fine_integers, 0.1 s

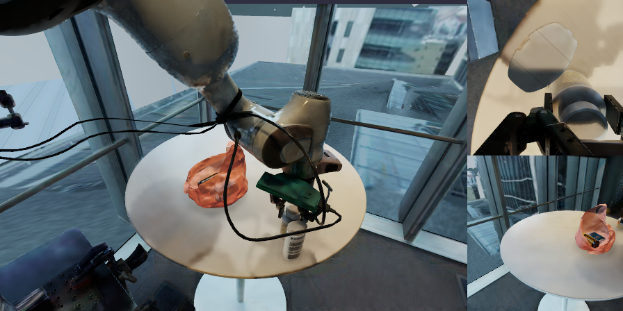R 588 -216 68, 0 0 -100, -8 100 0, 56. Camera 163 -391 548, 63 56 -53, 66 -75 -1
58761,-21578,6763,1205,-31389,36,5634

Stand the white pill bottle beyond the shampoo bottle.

58594,-21657,7824,1215,-31381,45,1579
